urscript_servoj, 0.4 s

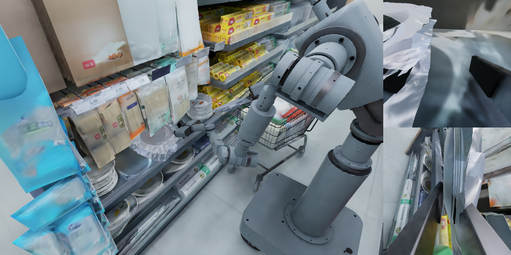R joints -1 42 -11 -111 -57 26 48, 410 -155 172, 59 73 -34, 58 -8 81, 12. L joints -149 -93 143 -54 65 45 -99, 679 172 24, 87 4 -48, 5 -100 1, 88. Camera -89 891 850, 52 -60 -61, -76 -65 0
servoj([-0.0208, 0.7413, -0.1898, -1.9456, -0.9932, 0.4608, 0.8316]) # right
rq_move(220) # right
servoj([-2.5922, -1.6238, 2.4906, -0.9410, 1.1274, 0.7848, -1.7255]) # left
rq_move(0) # left

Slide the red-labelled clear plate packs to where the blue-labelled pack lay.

servoj([0.0173, 0.9579, -0.2157, -1.8497, -0.7858, 0.5533, 0.6728]) # right
rq_move(255) # right
servoj([-2.5461, -1.5180, 2.4263, -1.0562, 1.0918, 0.7254, -1.6651]) # left
